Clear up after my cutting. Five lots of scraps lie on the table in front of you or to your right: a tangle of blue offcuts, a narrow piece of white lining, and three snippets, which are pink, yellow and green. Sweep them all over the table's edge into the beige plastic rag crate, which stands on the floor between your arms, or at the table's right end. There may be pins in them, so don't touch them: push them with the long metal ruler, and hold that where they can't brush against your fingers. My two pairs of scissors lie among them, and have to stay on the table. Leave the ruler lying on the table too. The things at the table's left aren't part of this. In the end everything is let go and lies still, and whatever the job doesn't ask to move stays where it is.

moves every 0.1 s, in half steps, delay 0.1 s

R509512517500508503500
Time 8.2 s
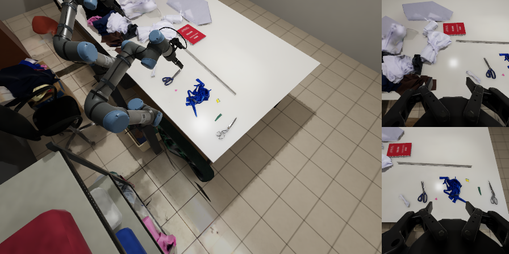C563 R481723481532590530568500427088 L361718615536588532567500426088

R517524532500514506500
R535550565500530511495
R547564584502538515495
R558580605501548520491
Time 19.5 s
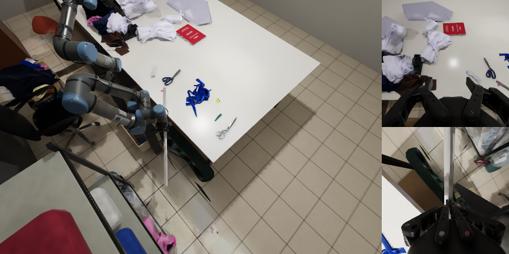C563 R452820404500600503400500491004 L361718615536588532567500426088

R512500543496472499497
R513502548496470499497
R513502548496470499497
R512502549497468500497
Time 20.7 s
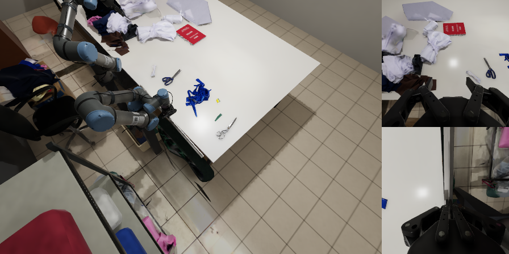C563 R457820434502600497424500435004 L361718615536588532567500426088

R498502509500494500497
hold
hold
hold
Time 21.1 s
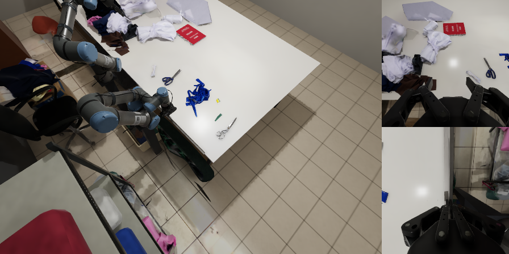C563 R457820436503600497427500432004 L361718615536588532567500426088

hold
hold
hold
R500480500
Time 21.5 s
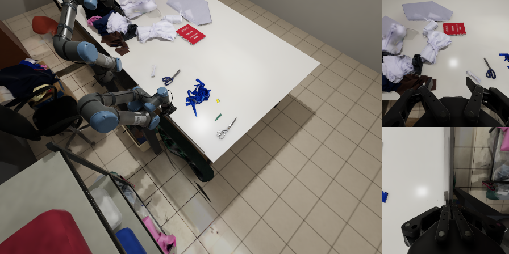C563 R457820436503600497427500431004 L361718615536588532567500426088

R500458500
R496442531501508501497
R490446558501518501497
R477466599501530501497
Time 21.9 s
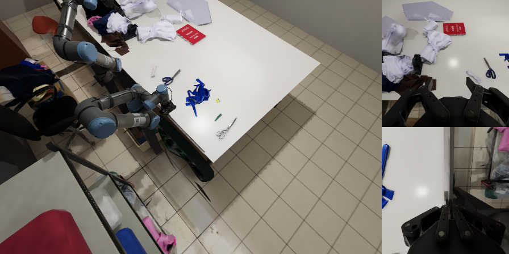C563 R456814439502600497425499434004 L361718615536588532567500426088

R471484617501536499497
R461498630500540500497
R457498629500542500497
R447498625500542500497
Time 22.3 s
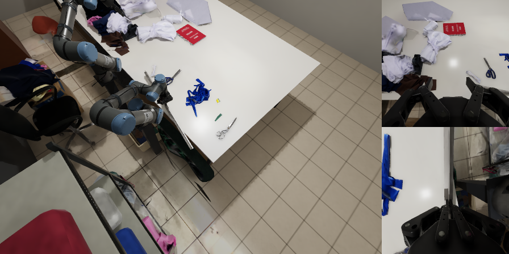C563 R450811460501600497412500452004 L361718615536588532567500426088

R441498623501542499497
R437498616500540500497
R436500610500538500497
R447500584500530500497
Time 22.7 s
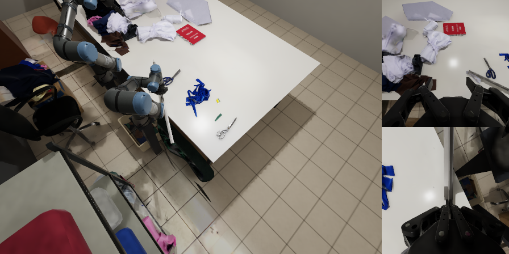C563 R440811481501600497403500477004 L361718615536588532567500426088

R460500564500522500497
R480498531501512501497
R492498514
hold
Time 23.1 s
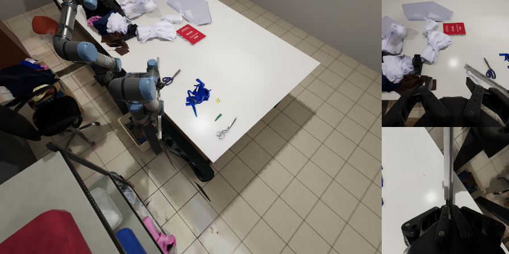C563 R433811492500600497401500489004 L361718615536588532567500426088

hold
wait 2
R500522500499500499497
R500544500496500499497
R501556499
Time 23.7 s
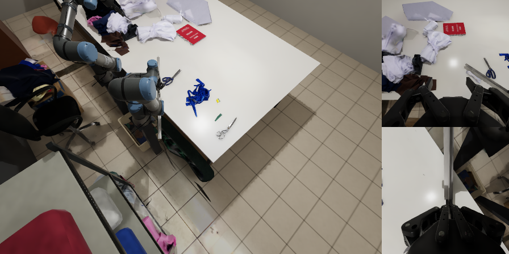C563 R433813492500600497401500490004 L361718615536588532567500426088

R500548500494500500497
R501528496497496500497
R501514493497494500497
R502502486499486499497
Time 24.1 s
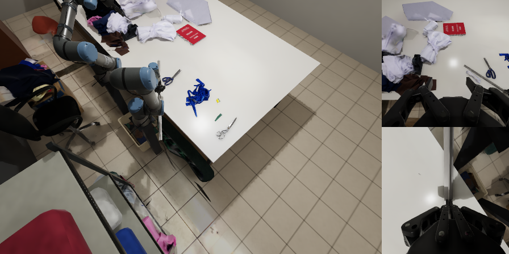C563 R433820491500600494401500488004 L361718615536588532567500426088

R505502483499482499497
R506500479499474499497
R508500480497474500497
R506500481497472500497
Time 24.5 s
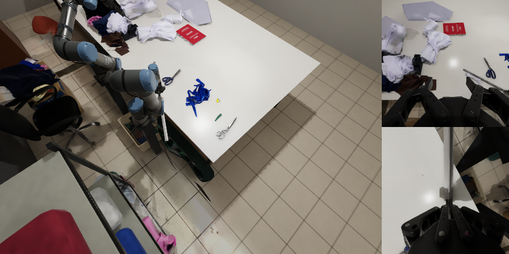C563 R434820488502600493403500476004 L361718615536588532567500426088

R508500483497474500497
R509500484499474499497
R512500484499474499497
R509500484499474499497
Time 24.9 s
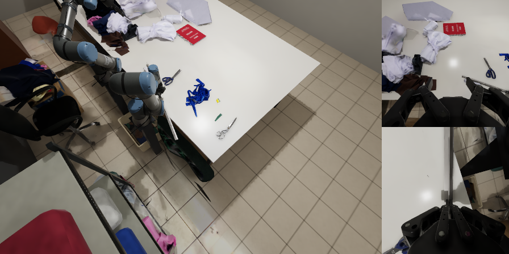C563 R435820485503600492408500460004 L361718615536588532567500426088

R509500484499474499497
R508500486497476497497
R508500486497476497497
R504500484499476499497
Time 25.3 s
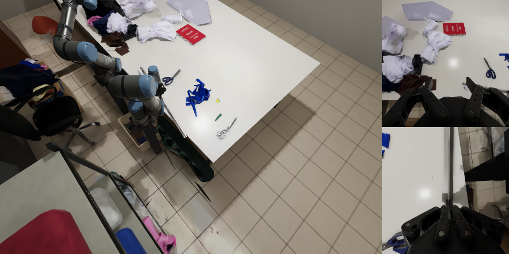C563 R437820483505600492416500446004 L361718615536588532567500426088

R501500484499478499497
R498500482499480499497
R498500479499482499497
R493500472499484499497
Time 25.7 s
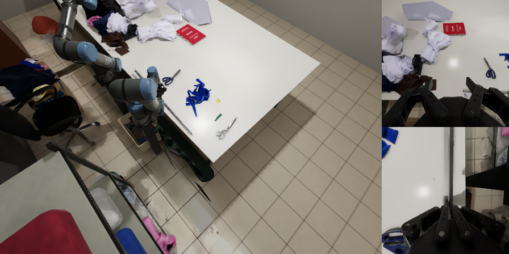C563 R437820480507599492423500436004 L361718615536588532567500426088

R492500471499486499497
R489500468499488499497
R490500466499488499497
R492500479499492499497
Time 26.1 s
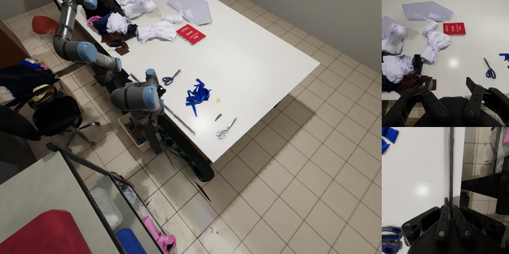C563 R435820474508599492430500429004 L361718615536588532567500426088

R497500492
hold
hold
hold
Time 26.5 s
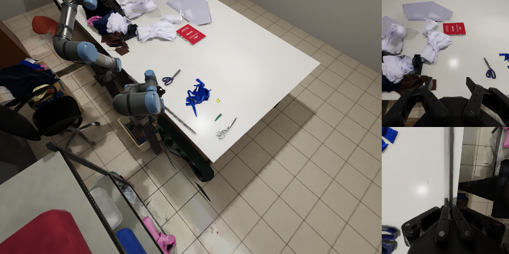C563 R435820472509599491432500427004 L361718615536588532567500426088

hold
hold
hold
hold
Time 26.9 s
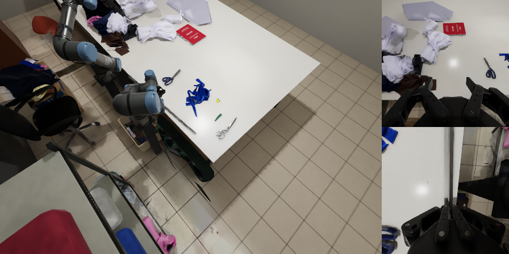C563 R435820472509599491432500427004 L361718615536588532567500426088

hold
R502500504503500503497
R503500508504498504497
R508500518506496505497
R512500528503494506497
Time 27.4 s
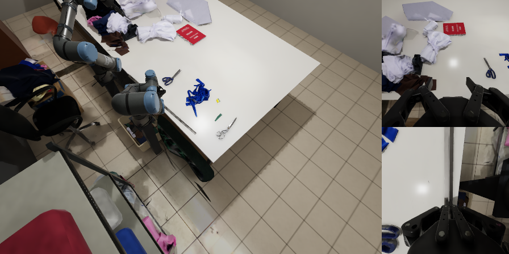C563 R435820473508599493432500427004 L361718615536588532567500426088

R519500545502492504497
R523500554501490501497
R525500556501488501497
R525500553503486503497
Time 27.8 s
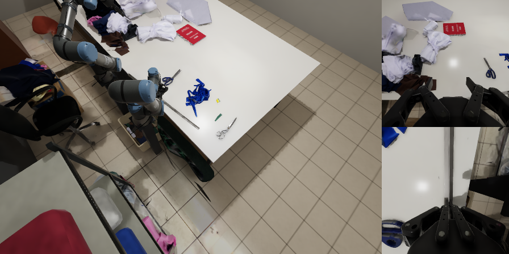C563 R439821481506600495436500423004 L361718615536588532567500426088

R523500549502486504497
R522500547501486501497
R520500543501486501497
R517500540501484501497
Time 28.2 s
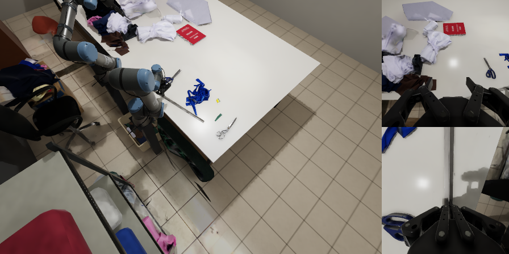C563 R443821490505600496443500418004 L361718615536588532567500426088

R518500536503484503497
R518498536501484501497
R518500533501482501497
R517500532500482503497
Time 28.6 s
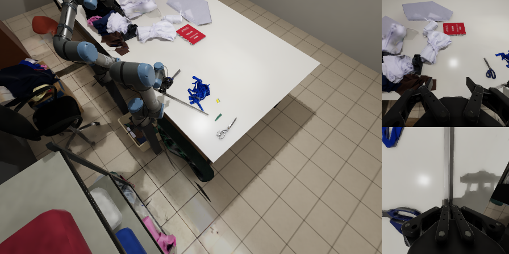C563 R446821496504600498451500413004 L361718615536588532567500426088

R518500528502480504497
R521498527502480504497
R522498526501478501497
R524500525501478501497
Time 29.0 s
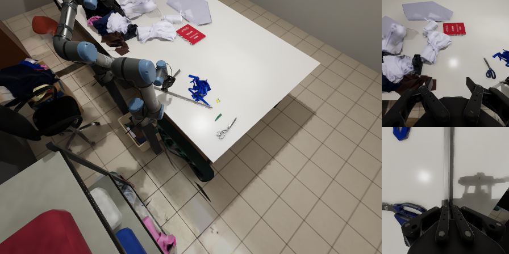C563 R449821501503600498462499407004 L361718615536588532567500426088

R523500522501478501497
R525500520502478504497
R525500520502476504497
R525500520500476503497
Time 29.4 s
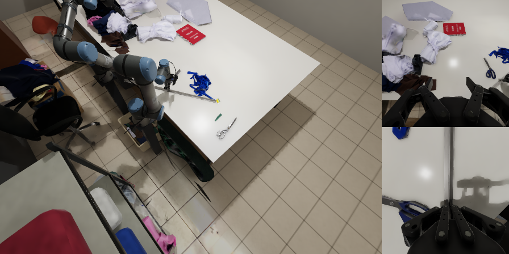C563 R453821505502600499476500403004 L361718615536588532567500426088

R525500517501476501497
R525498517501476501497
R526500516500478503497
R525500515500480503497
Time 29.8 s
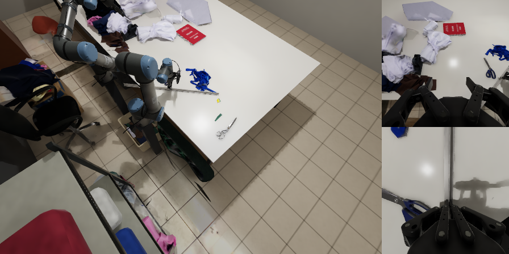C563 R459821509500600500493500400004 L361718615536588532567500426088

R514500508500488503497
R506500503501494501497
hold
hold
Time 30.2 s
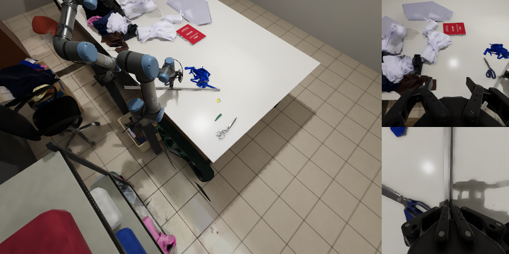C563 R461821510499600500500500400004 L361718615536588532567500426088

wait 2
R513500498
R525500499500500503497
R554498501
R572498501499498504497
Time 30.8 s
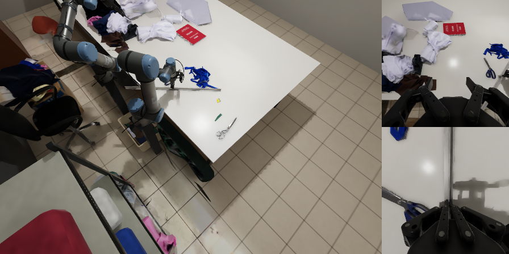C563 R464821510498600500500500400004 L361718615536588532567500426088

R567500510500490503497
R549500521500484503497
R528500529500478503497
R525498532500476503497
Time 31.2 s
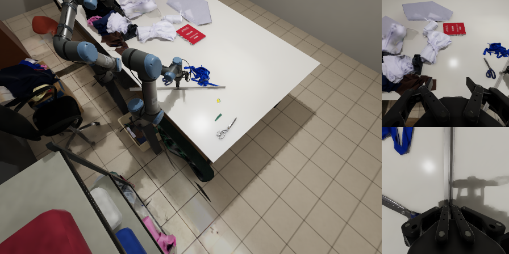C563 R475821512496600500507500400004 L361718615536588532567500426088

R520500532500474503497
R521500533499474501497
R521500533499474501497
R523500535499474501497
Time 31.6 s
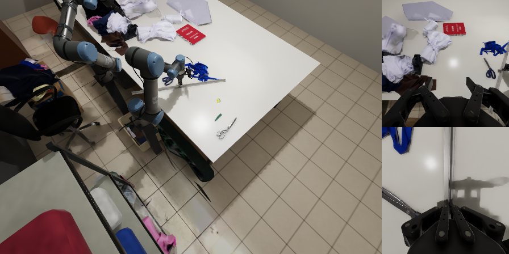C563 R479821518495600498523500403004 L361718615536588532567500426088

R520500535500474503497
R518500536500474503497
R514500538500474503497
R513500539499474501497
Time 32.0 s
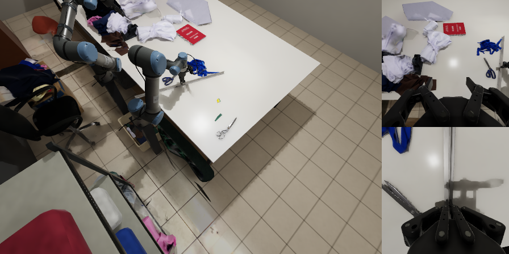C563 R482821524494600497539500408004 L361718615536588532567500426088

R510498539499474501497
R507498539499474501497
R507500539499474501497
R504500539499474501497
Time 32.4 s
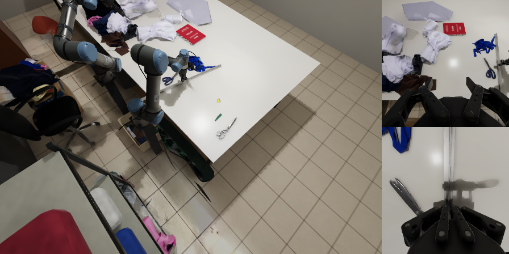C563 R484821531493600495553500415004 L361718615536588532567500426088

R506500538499474501497
R504500539499474501497
R504500537499474501497
R503500535499472501497
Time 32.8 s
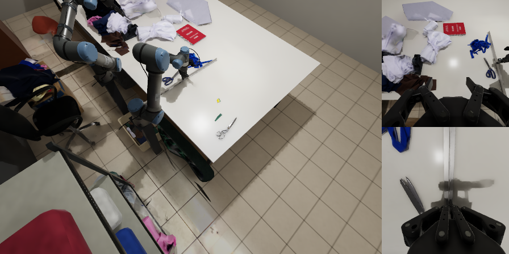C563 R485821538493600493567500425004 L361718615536588532567500426088

R503498530499472501497
R501500525499470501497
R499500516499470501497
R498500509499468501497
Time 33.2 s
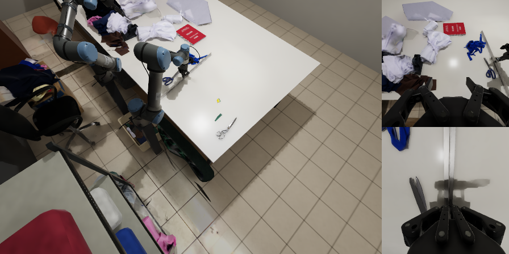C563 R486821543493599491579500439004 L361718615536588532567500426088

R496498499497468500497
R493500493497466500497
R494500489497466500497
R495498487499466501497
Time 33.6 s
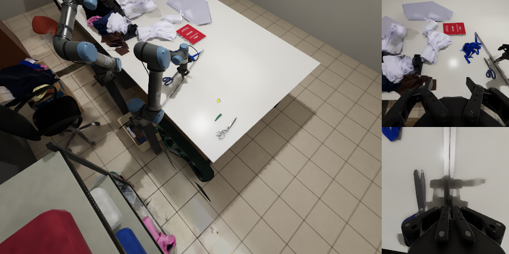C563 R485821543495599489589500454004 L361718615536588532567500426088

R500496494499466501497
R503496500499464501497
R509496511497464500497
R515498519497464500497
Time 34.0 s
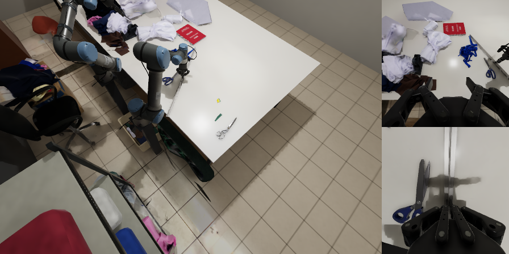C563 R485821542497599486597500477004 L361718615536588532567500426088

R520500532497464500497
R520500537497462500497
R520500546497462500497
R519500547499462499497
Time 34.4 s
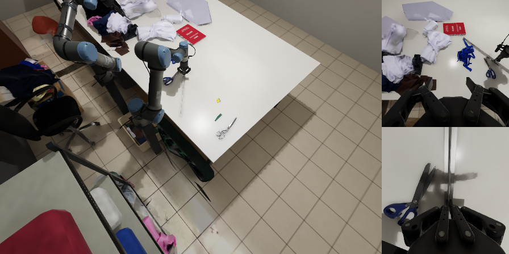C563 R488821547500599484600500501004 L361718615536588532567500426088

R516500550499464499497
R510500551499464499497
R506498555497464500497
R504500555497464500497
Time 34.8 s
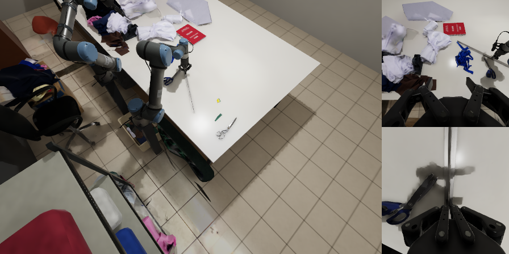C563 R491821557504599484597500524004 L361718615536588532567500426088

R498500558497464500497
R495500561499464499497
R492500555499470499497
R492500550499474499497
